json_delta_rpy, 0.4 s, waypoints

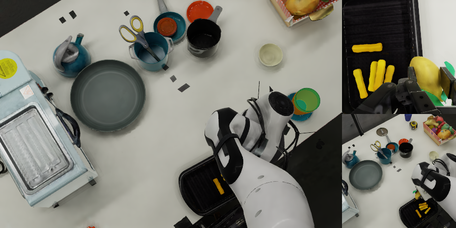R 362 -289 89, 3 34 -94, 98 -21 -4, 34. Camera 315 -61 1281, 19 -14 -97, -60 -80 0

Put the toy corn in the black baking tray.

{"arm": {"position": {"x": -17.8, "y": 29.4, "z": 13.1}, "rotation": {"roll": -1.1, "pitch": -1.3, "yaw": 7.2}, "grip": 0.00}}
